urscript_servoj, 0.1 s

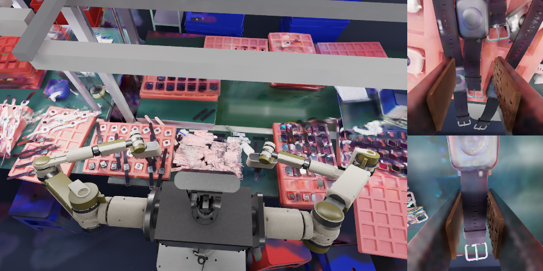R joints -32 46 -109 -117 -79 -109, 368 -286 56, -4 0 -100, -3 -100 0, 19. L joints 26 35 -117 -68 74 -75, 370 318 102, 1 -8 -100, 19 -98 8, 33. Camera -128 2 1357, 47 2 -88, 7 -100 1
servoj([-0.5519, 0.8109, -1.9091, -2.0495, -1.3711, -1.9079]) # right
rq_move(196) # right
servoj([0.4546, 0.6179, -2.0423, -1.1949, 1.2872, -1.3145]) # left
rq_move(154) # left

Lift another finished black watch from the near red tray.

rq_move(213) # right
servoj([0.4547, 0.6119, -2.0457, -1.1941, 1.2862, -1.3113]) # left
rq_move(153) # left
